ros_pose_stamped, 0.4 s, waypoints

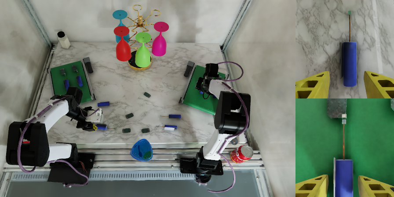R 425 -345 52, 49 -11 -86, -36 -93 -9, 34. L 174 218 48, 0 -49 -87, -100 4 -2, 40. Camera -175 -30 946, 49 0 -87, 4 -100 3
right_pose: {position: {x: 0.4246, y: -0.3452, z: 0.0515}, orientation: {x: 0.946, y: -0.191, z: 0.260, w: 0.007}}
right_gripper: {position: 0.0341}
left_pose: {position: {x: 0.1739, y: 0.2178, z: 0.0481}, orientation: {x: 0.670, y: -0.697, z: 0.182, w: 0.178}}
left_gripper: {position: 0.0398}

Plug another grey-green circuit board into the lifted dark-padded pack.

right_pose: {position: {x: 0.4243, y: -0.3441, z: 0.0889}, orientation: {x: 0.947, y: -0.191, z: 0.257, w: 0.005}}
right_gripper: {position: 0.0345}
left_pose: {position: {x: 0.1774, y: 0.2211, z: 0.0175}, orientation: {x: 0.669, y: -0.698, z: 0.174, w: 0.186}}
left_gripper: {position: 0.0400}
